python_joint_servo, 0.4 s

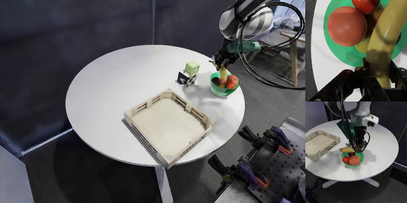R joints -15 29 -10 -113 10 143 0, 562 -257 124, 1 1 -100, 51 86 1, 33. Camera 216 478 597, 55 -44 -71, -61 -79 1
arm.servo_j([-0.258, 0.506, -0.176, -1.977, 0.173, 2.493, 0.000])
arm.gripper.move(0.033)

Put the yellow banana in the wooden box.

arm.servo_j([-0.055, 0.273, -0.181, -2.176, 0.088, 2.460, 0.258])
arm.gripper.move(0.000)
